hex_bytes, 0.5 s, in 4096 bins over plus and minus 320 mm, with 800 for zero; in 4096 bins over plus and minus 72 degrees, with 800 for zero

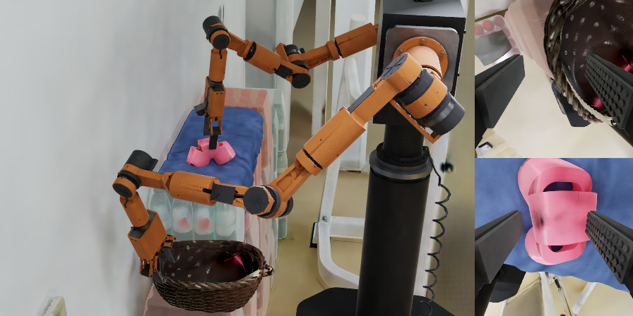R -79 957 1929, -11 98 17, -25 -19 95, 58. L -178 1105 1504, 20 92 34, 45 -39 80, 56. Camera 1264, 0 47 88, 100 0 0

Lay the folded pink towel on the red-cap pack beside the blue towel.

8007FF7FD800800800FFF80080080080080080032C
